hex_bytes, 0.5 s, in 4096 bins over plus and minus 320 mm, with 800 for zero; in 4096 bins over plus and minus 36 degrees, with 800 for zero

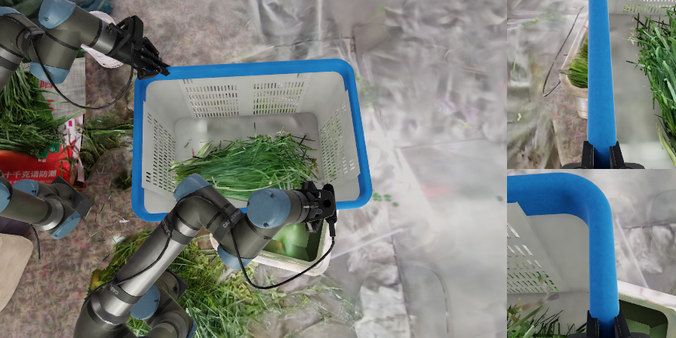R 184 840 84, 54 84 8, 6 5 -100, 14. L -267 837 498, 61 79 0, 6 -6 -100, 14. Camera 1537, 0 98 22, 100 0 0

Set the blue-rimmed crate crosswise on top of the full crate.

83187C8177C1804863FEF87781E8617BD804860FFF
